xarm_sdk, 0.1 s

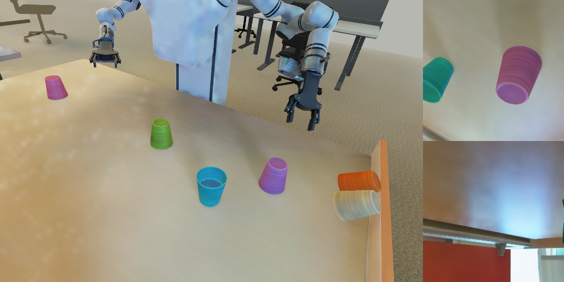R 274 -128 200, 68 70 -22, -73 69 -4, 63. L 232 556 194, 72 17 -68, -50 80 -33, 63. Camera 852 616 513, -73 -37 -58, -50 86 8
right.set_servo_cartesian([274.4, -128.2, 200.0, -169.6, 76.9, -123.3])
right.set_gripper_position(837)
left.set_servo_cartesian([231.8, 556.3, 193.6, -154.1, 41.3, -130.5])
left.set_gripper_position(833)

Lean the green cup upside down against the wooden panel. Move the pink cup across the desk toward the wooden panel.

right.set_servo_cartesian([269.0, -151.7, 195.7, -174.2, 78.1, -131.4])
right.set_gripper_position(850)
left.set_servo_cartesian([233.8, 532.0, 187.3, -151.6, 43.7, -134.9])
left.set_gripper_position(850)
